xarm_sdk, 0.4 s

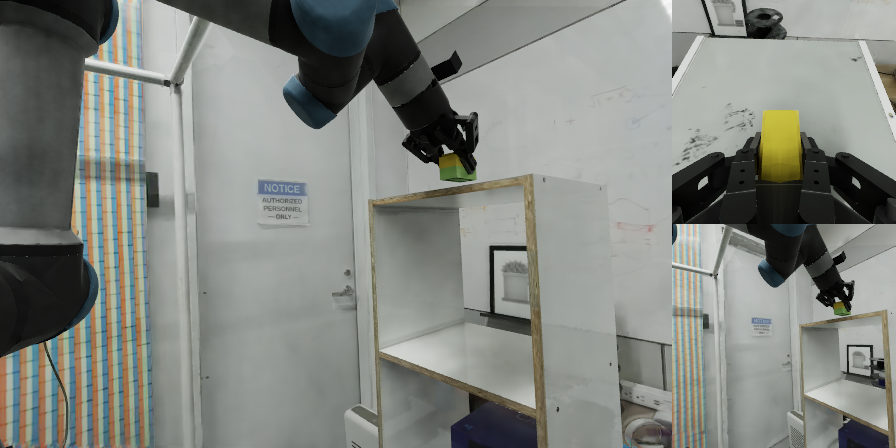R 661 -118 342, 74 4 -67, 6 -100 0, 30. Camera 160 -462 235, 57 82 3, 82 -57 -4
arm.set_servo_cartesian([660.8, -117.7, 342.1, 179.6, -48.1, 3.9])
arm.set_gripper_position(297)

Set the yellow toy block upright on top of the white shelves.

arm.set_servo_cartesian([661.6, -116.1, 338.4, 179.8, -47.9, 3.8])
arm.set_gripper_position(2)
